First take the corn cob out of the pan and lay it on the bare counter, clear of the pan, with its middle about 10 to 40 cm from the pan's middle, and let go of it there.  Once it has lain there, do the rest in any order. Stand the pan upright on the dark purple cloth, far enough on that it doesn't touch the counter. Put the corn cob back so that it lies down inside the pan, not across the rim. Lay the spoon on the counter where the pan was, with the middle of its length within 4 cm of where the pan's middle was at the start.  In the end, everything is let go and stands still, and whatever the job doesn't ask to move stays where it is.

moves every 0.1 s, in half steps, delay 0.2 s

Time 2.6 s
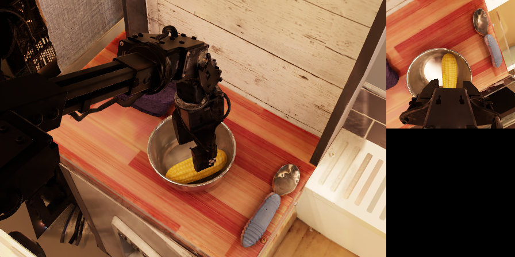C557 R503636327505599490456511589042

hold
hold
R500514500
R502528500
R498522498
R498522496
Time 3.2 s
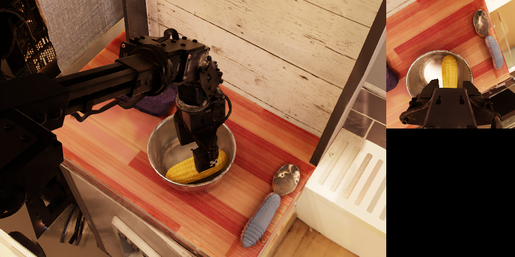C557 R503638327506599491457511589042

R500522498
R498522498
R498520498
R500512500
R498512498
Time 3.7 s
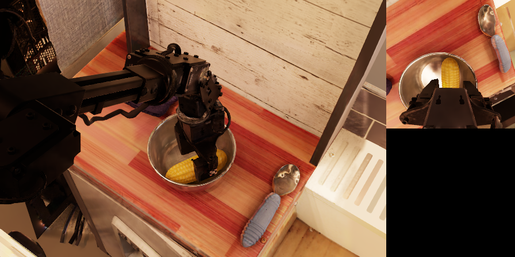C557 R503643327506599490457511590042

R498514498
R498514498
R498514500
R500508500
R500504498
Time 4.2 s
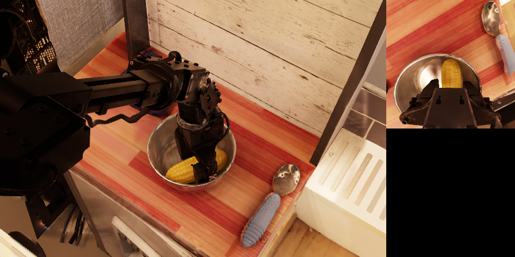C557 R503646327505599490457511590042

hold
hold
hold
R498500500500500502460
R500500500500500502460
R500500500500500500470
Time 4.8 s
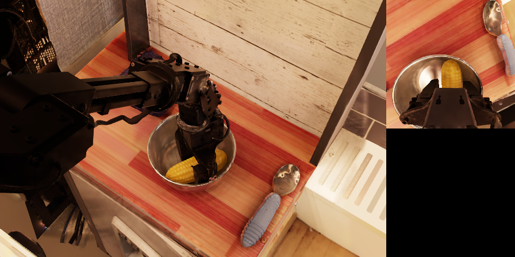C557 R503647327505599490457512590036

R498500500500500500470
R498500500500500502470
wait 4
R498472504502498500490
R499442510
R478420516504504500490
R458406526508508499490
R441434530506512497490
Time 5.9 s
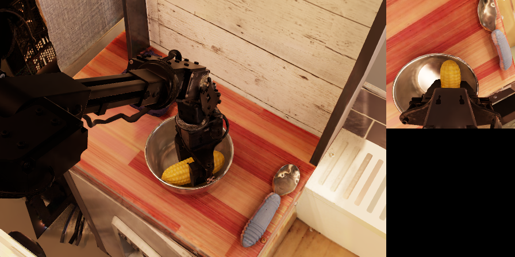C557 R502643325503599486458514590030

R427468533504510498490
R424488526500506502490
R425496530502508502490
R425504532502510502490
R425508530502506502490
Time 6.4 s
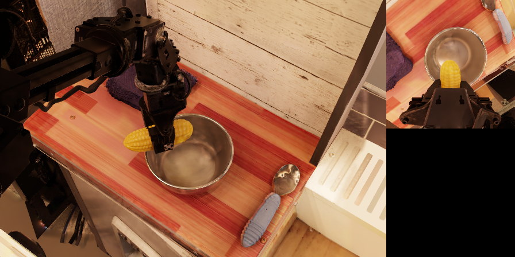C557 R490633331504599488469513594030

R428522527502508500490
R436530521500508500490
R443532518498506502490
R461520512
R475522507
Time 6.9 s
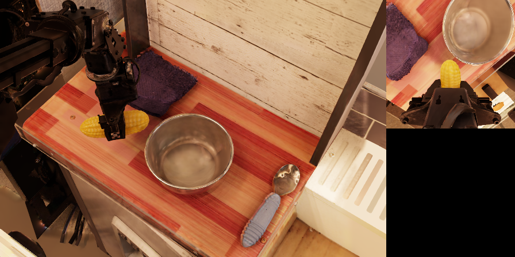C557 R475637337503599489480512597030

R481526508502502502490
R484526504
R484522504
R486518503
R488510503
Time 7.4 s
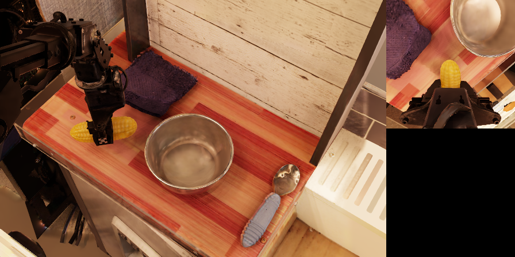C557 R471642338503599489481512598030

R490510503
R490512503
R492516503
R492512503
R492506501
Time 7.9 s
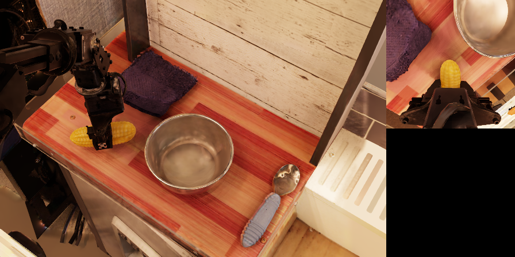C557 R470646338503599489481512597030

R492502503
R492500503
R492500503
R492498505
R490500503
R494500503
hold
